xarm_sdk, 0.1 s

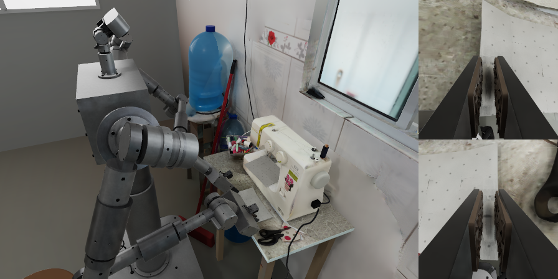R 346 -291 31, 64 14 -75, 2 -98 -17, 8. L 341 -135 34, 65 -19 -74, 0 -97 25, 8. Camera -45 -804 821, 31 77 -56, 93 -38 0
right.set_servo_cartesian([345.8, -290.8, 31.1, -167.1, -39.4, -7.3])
right.set_gripper_position(89)
left.set_servo_cartesian([340.6, -135.1, 33.9, 160.9, -38.8, 12.4])
left.set_gripper_position(90)

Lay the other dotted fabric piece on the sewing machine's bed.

right.set_servo_cartesian([338.3, -284.7, 39.0, -167.0, -39.8, -7.9])
right.set_gripper_position(0)
left.set_servo_cartesian([334.5, -134.1, 41.5, 154.7, -38.0, 16.3])
left.set_gripper_position(0)
